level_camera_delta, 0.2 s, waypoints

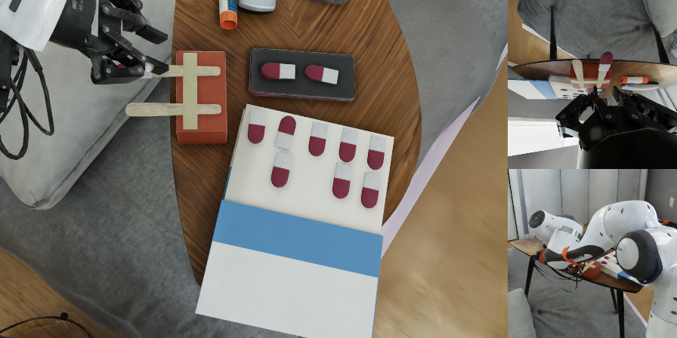R -111 548 308, 63 78 6, -7 -2 100, 40. Camera 629, 3 96 27, 100 -3 0

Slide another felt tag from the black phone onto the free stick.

R545500506499500502499
